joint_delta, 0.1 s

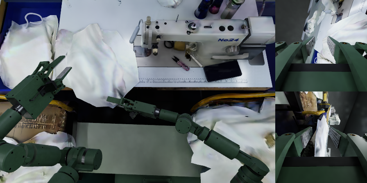R joints 139 -112 25 41 99 -17 24, 490 248 297, 29 93 -23, 7 22 97, 50. L joints -130 -103 83 -136 -8 118 80, 564 388 553, 83 -30 -47, -55 -28 -79, 38. Camera 289 130 1182, 27 0 -96, 0 -100 0

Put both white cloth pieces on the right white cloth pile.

R501492509488506496485501 L500500500500500500500501
